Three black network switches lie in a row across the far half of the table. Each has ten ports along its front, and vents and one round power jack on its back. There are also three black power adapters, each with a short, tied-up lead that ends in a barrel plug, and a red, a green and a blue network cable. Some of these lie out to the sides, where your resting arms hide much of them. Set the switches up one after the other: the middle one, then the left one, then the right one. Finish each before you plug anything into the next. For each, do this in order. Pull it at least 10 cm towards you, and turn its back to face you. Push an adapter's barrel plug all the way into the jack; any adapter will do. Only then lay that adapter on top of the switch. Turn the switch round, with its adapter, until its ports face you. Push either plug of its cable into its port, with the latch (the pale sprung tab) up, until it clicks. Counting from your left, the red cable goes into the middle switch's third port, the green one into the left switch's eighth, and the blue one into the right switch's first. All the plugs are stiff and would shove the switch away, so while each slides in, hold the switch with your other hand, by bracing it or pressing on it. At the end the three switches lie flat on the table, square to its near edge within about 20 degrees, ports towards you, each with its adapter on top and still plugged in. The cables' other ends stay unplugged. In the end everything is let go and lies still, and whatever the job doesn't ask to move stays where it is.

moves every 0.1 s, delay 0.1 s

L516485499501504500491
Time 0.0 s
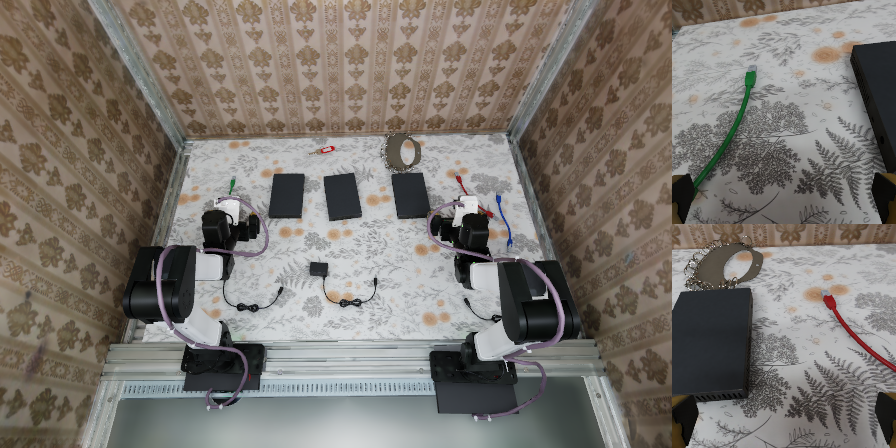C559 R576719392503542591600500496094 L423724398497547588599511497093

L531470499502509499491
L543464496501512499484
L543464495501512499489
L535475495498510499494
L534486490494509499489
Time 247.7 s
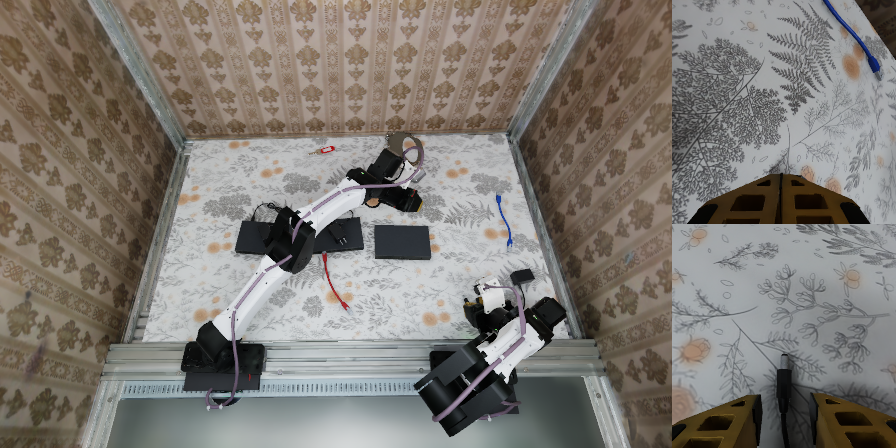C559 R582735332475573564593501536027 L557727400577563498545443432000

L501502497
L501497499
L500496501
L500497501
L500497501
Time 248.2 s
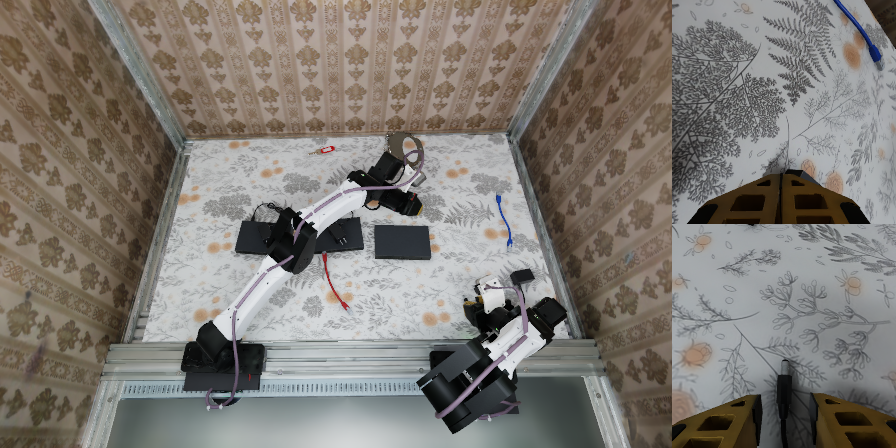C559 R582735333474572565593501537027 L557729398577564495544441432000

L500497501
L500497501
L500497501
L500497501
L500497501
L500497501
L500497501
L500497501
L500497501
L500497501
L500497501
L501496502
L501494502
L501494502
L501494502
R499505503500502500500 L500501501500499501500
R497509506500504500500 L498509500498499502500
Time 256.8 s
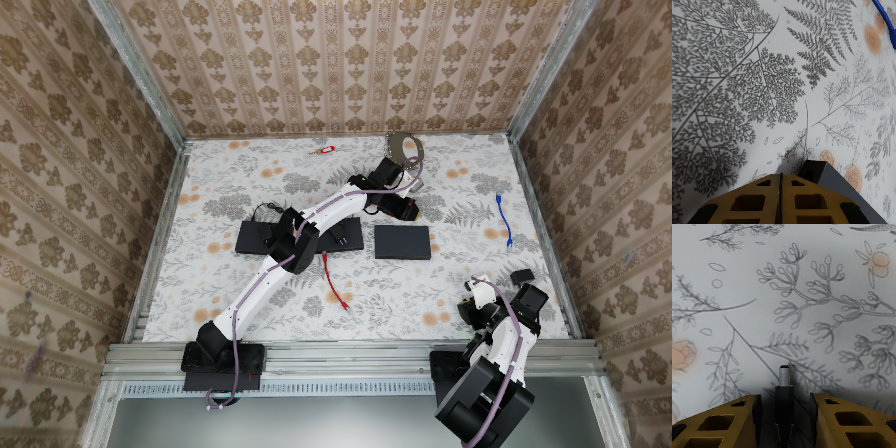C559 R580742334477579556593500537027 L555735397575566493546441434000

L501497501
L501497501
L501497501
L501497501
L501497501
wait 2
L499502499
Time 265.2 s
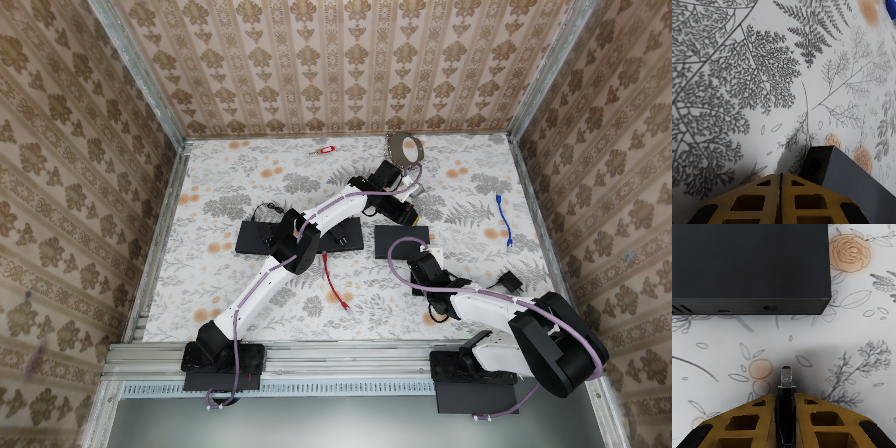C559 R556741354504582558600498495009 L555739395574565486538442428000

R493491513504500503492
R494491512504500503492
R495493508503500503492
R496496505
R497498502
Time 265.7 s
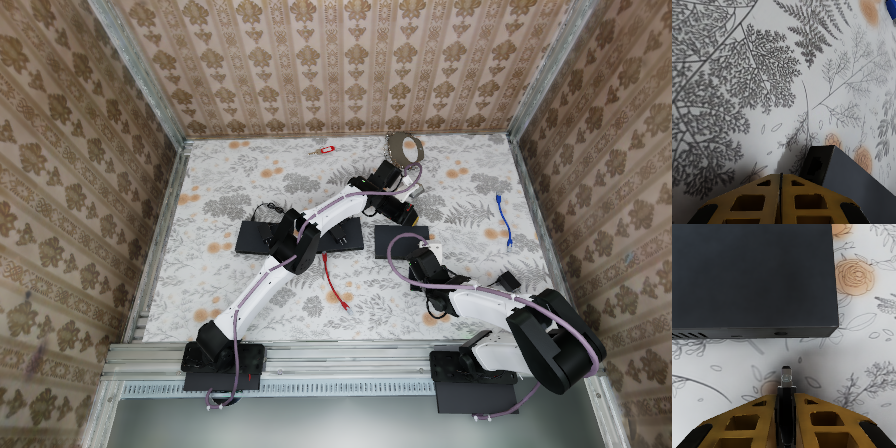C559 R554740357503580560600500494009 L555739395574565486538442428000

hold
hold
hold
hold
hold
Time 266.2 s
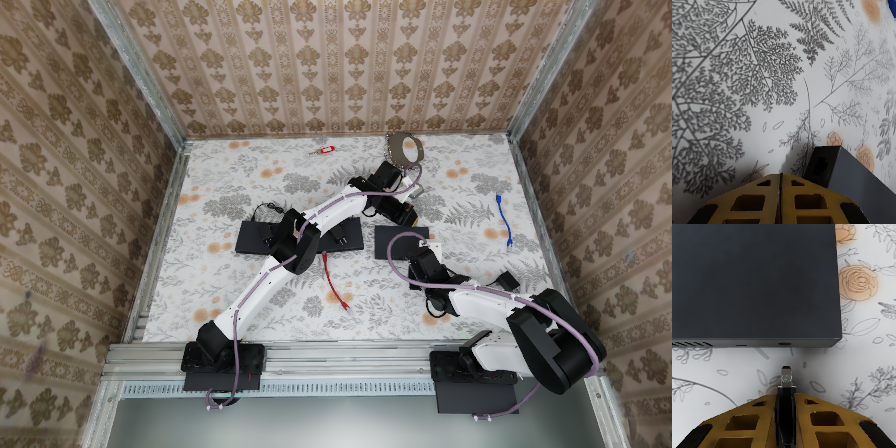C559 R554739358502580561600501494009 L555739395574566486538442428000

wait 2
R500500501500501499492
R500500503500502499492
R501500506
R502500508
R503500506
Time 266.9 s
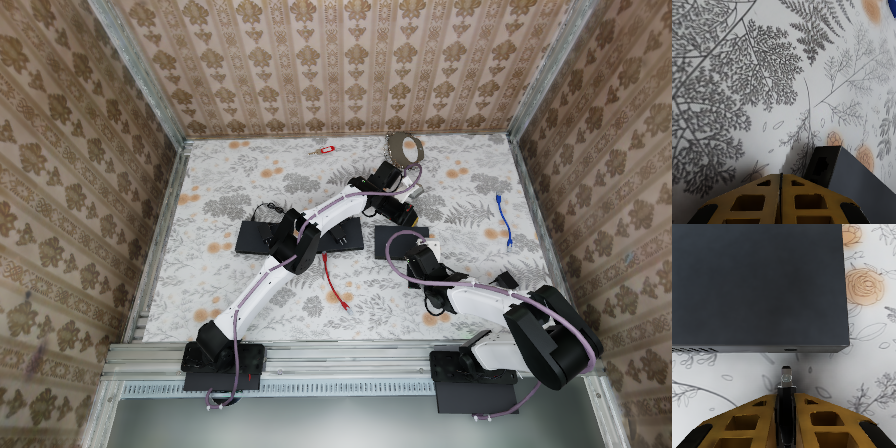C559 R553739359503580560600501494009 L555739395574566486538442428000

R502499504
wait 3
R501499502
R501498504
R501499505
R500500504
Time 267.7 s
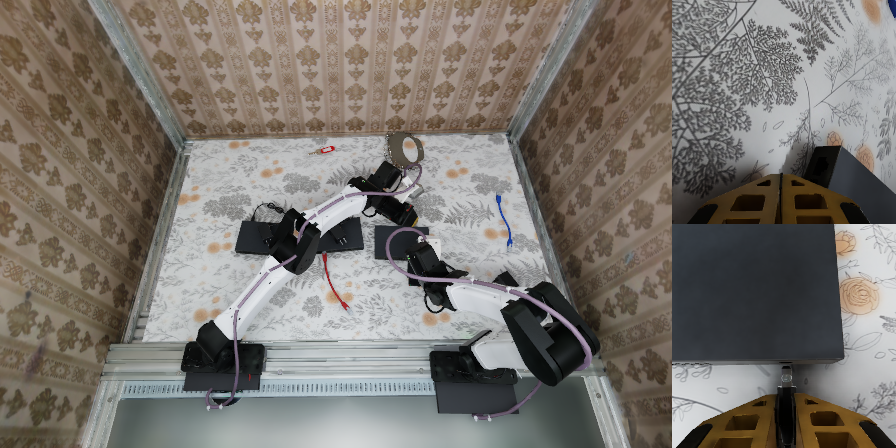C559 R554739360504580560600501493009 L555739395574566486538442428000

R500501503
R500500504
R500500504
R500499503
hold
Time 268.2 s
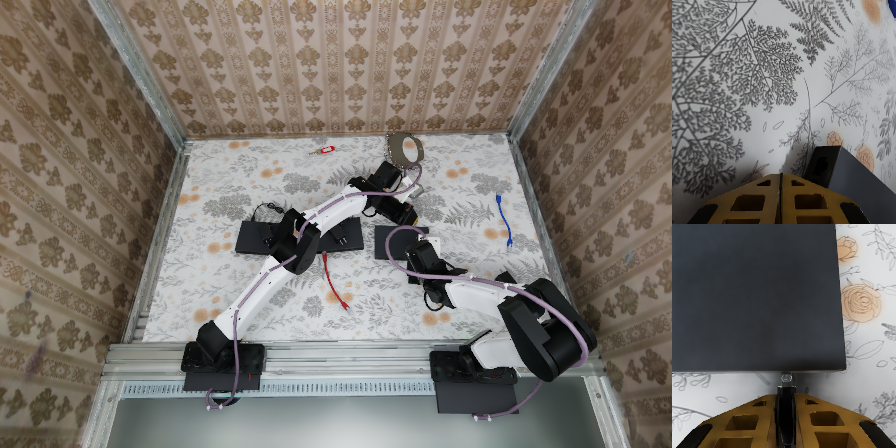C559 R554739362504580560600501493009 L555739395574566486538442428000

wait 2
L500502495499501500500
L500504491498502501500
R500500502 L500506490497502501500
R500500503 L500508488497502502500
R500496507503501501492 L500510485495503503500
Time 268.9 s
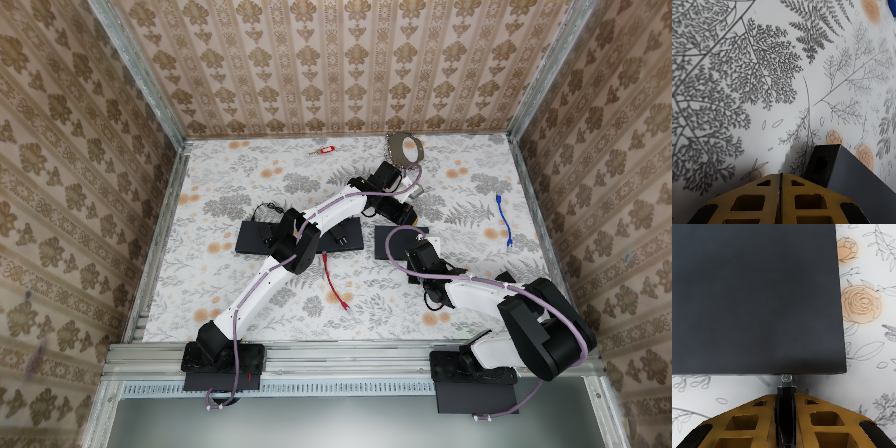C559 R554739362504580560600501493009 L555739394574566486538442428000

R499492511505501501492 L499514482494503504500
R499489515507502502492 L499517479493504505500
R498486519509502502492 L499519476492504505500
R498483523510503503492 L499521473491504506500
R497481525511503503492 L498523471490505507500
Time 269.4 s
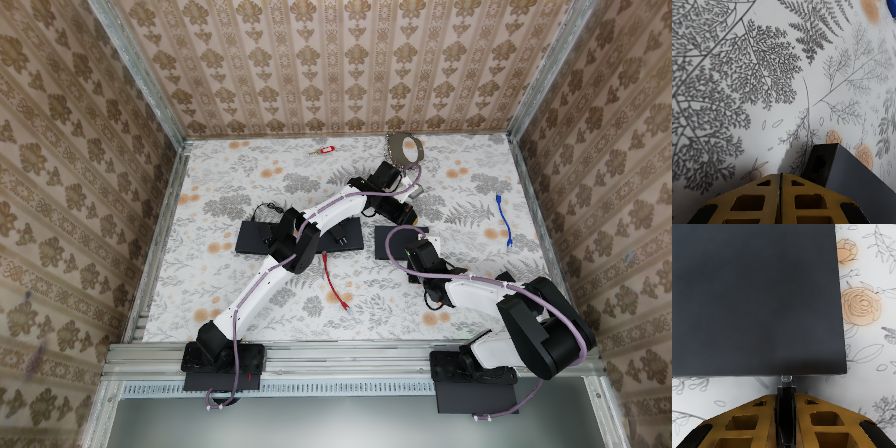C559 R554739362504580560600500493009 L555739395574565487538442428000

R496479526512503504492 L498525468489505507500
R496480524512503504492 L497526468489505507500
R495478526513503504492 L497528466488505508500
R495476527514503504492 L497529464487506508500
R494474528515503504492 L497531463487506509500
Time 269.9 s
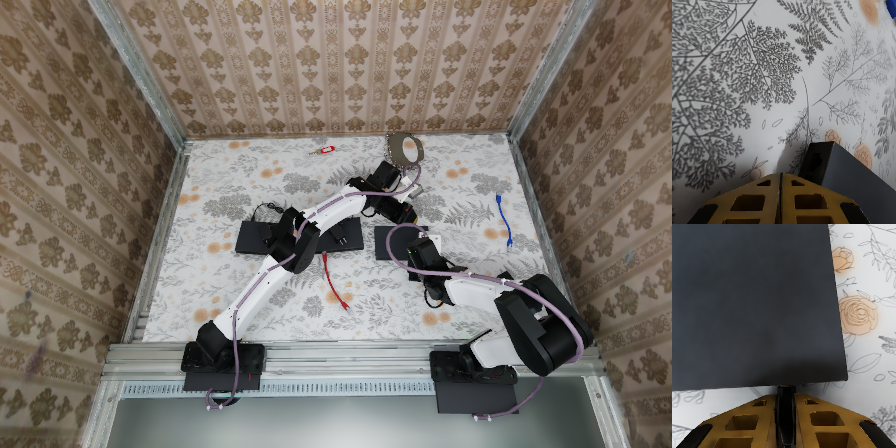C559 R555739364504579561600501492009 L554739395575565487538442428000

R494473528515503504492 L497531462486506509500
R494473528515503504492 L497531462486506509500
R494473528515503504492 L497531462486506509500
R494473528515503504492 L497531462486506509500
R494473528515503504492 L497531462486506509500
R494473528515503504492 L497531462486506509500
R494473528515503504492 L497531462486506509500
R494473528515503504492 L497531462486506509500
R494473528515503504492 L497531462486506509500
R496483516510502503492 L498525469489505507500
R498493504504501501492 L498520477491504506500
R500498499501500500492 L499517481493503505500
R500499498 L500510490496502503500
R500499497 L501503499499501501500
R500500497500500500514 L501502500
R500500497501500500512 L501503501500500500500
R500489496502500501515 L496490505501500499500
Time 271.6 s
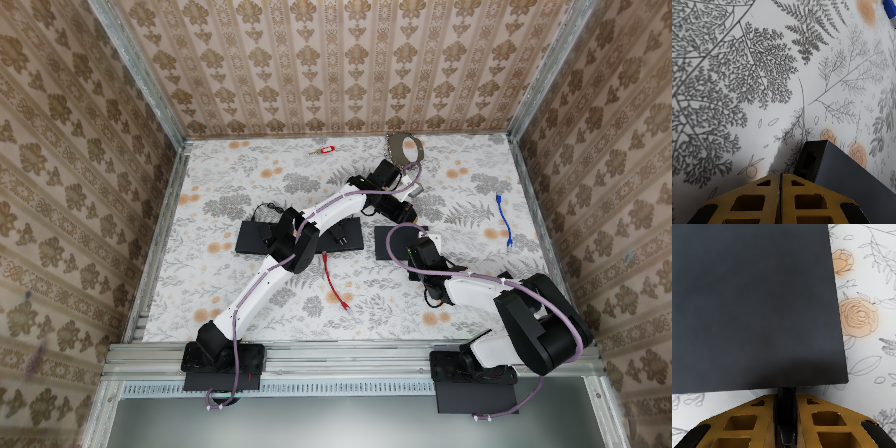C559 R555739364504579561600501492015 L554737395574566486538442428000

R499479494503500502505 L490477508502500498500
R506474491501499501505 L482464509503500498500
R513476487498497499500 L475453510504500498500
R513488485494497498500 L478459510504500498500
R524499480488493495500 L472469505503498500500
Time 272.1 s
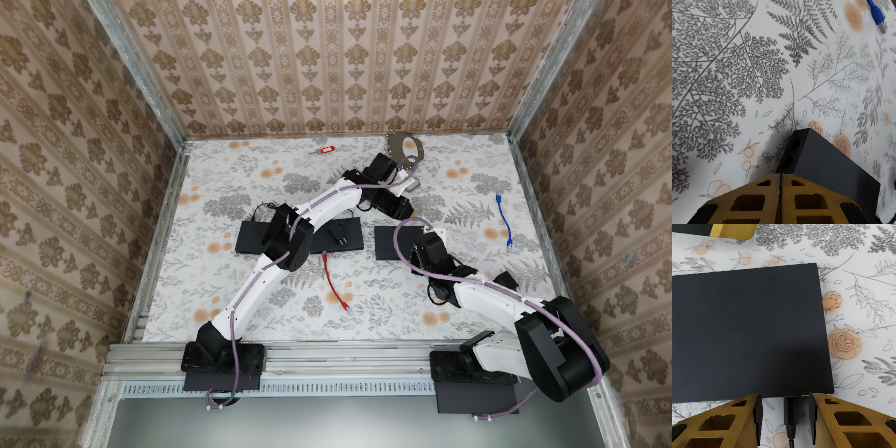C559 R556729365501574567600505492026 L550729396574566488539443428000

R531504477483490494500 L466484497501497504500
R539505475480487493509 L459494490500495507500
R537506474478483494509 L459490496503493506500
R522509475480483496500 L469488503506493504500
R520512472479481497500 L470487507507492504500
